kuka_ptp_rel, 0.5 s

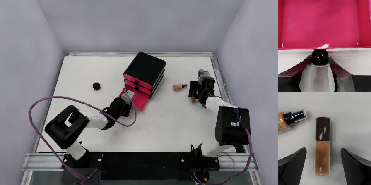R joints -6 92 44 7 -1 -2, 398 -342 62, 76 -6 -65, -7 -100 1, 60. L joints -40 95 30 31 -9 -5, 309 78 36, 73 -41 -54, -49 -87 -1, 28. Camera -147 7 965, 51 0 -86, 0 -100 0

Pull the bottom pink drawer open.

R: GRIP(60.2)
L: PTP_REL {A1 -0.88, A2 -5.68, A3 -1.36, A4 -7.86, A5 -0.13, A6 -1.37}
L: GRIP(26.2)
